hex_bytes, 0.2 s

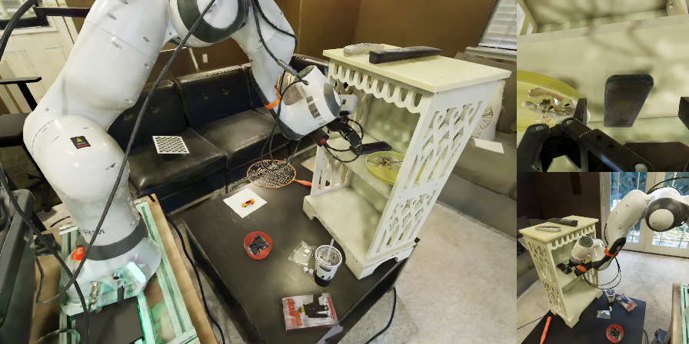R 335 465 809, 61 78 16, -25 -1 97, 83. Camera 912, -1 59 81, 100 2 0

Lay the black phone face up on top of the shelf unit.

800800800800800800000
